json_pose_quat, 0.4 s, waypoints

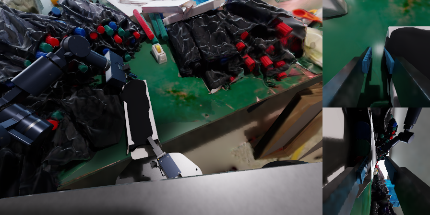R 294 19 50, 88 47 -1, 0 0 100, 31. L 632 78 35, 9 -64 -76, -99 -13 -1, 24. Base. Head -6 63. Camera 154 -7 619, 45 -5 -89, -10 -99 0
{"right": {"position": [0.294, 0.019, 0.050], "rotation": [0.361, 0.364, 0.609, 0.606], "gripper": 0.031}, "left": {"position": [0.632, 0.078, 0.035], "rotation": [0.223, 0.703, -0.622, 0.263], "gripper": 0.024}, "base": [0.000, 0.000, 0.000], "head": [-0.098, 1.100]}

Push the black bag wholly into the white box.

{"right": {"position": [0.275, 0.014, 0.051], "rotation": [0.360, 0.359, 0.609, 0.609], "gripper": 0.033}, "left": {"position": [0.631, 0.078, 0.035], "rotation": [0.224, 0.703, -0.622, 0.262], "gripper": 0.025}, "head": [-0.099, 1.098]}
